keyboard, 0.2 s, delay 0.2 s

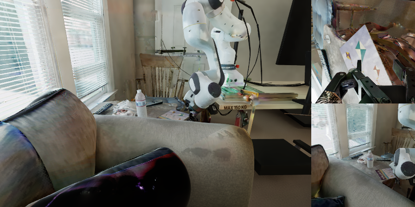R 199 429 953, -19 68 71, 19 73 -65, 62. Camera 469, 0 34 94, 100 0 0

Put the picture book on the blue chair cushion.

> x1
